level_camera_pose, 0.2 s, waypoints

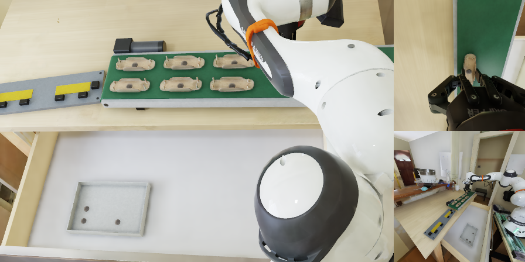R 65 788 636, 0 100 -1, -11 -1 -99, 32. Camera 848, -15 85 50, 98 17 0
R516697409500600499489499401032

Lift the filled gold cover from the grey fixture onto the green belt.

R516698409500600500490500401018
